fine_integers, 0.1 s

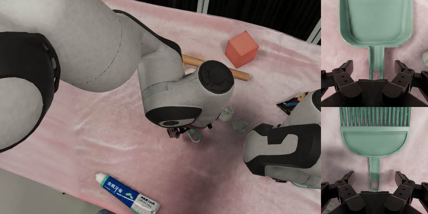R 452 -208 23, 0 0 -100, -97 -25 0, 76. L 452 36 45, 10 10 -99, 69 -72 0, 76. Camera 87 -14 840, 44 17 -88, 36 -93 0
45235,-20753,2266,24846,-19157,26,7602,45221,3642,4527,-28569,-11491,-2009,7598

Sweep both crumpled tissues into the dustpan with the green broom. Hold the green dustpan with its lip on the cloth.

45273,-20867,2131,24803,-19169,47,7600,45216,3158,4056,-28540,-11648,-1993,7600
